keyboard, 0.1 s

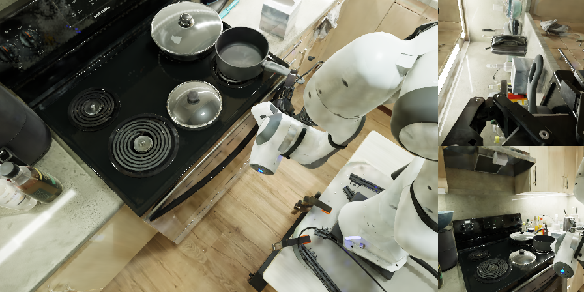R 236 762 573, 36 9 93, 4 99 -11, 72. Camera 866, 0 91 41, 100 0 0

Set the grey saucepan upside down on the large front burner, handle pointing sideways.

> d2 f1 w5 x1
